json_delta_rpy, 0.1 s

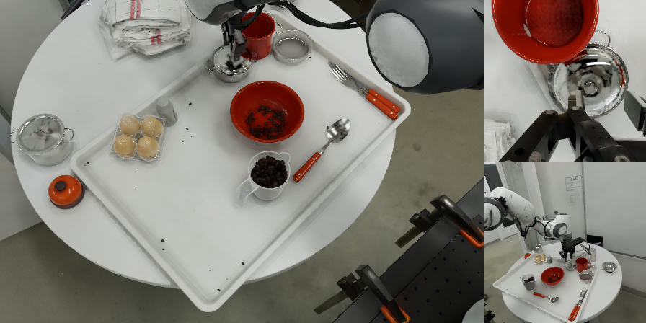R 748 -78 94, 0 -1 -100, -94 34 0, 42. Camera 223 331 828, 35 -29 -89, -64 -77 0

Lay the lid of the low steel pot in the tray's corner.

{}
